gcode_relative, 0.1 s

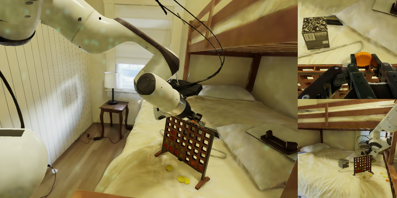R 650 -169 372, 79 -29 -54, -33 -94 3, 30. Camera 30 -280 641, 83 47 -30, 51 -86 5

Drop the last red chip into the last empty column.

G91 G1 X-0.3 Y0.3 Z-0.6 A0.0 B0.0 C0.0 S0.0
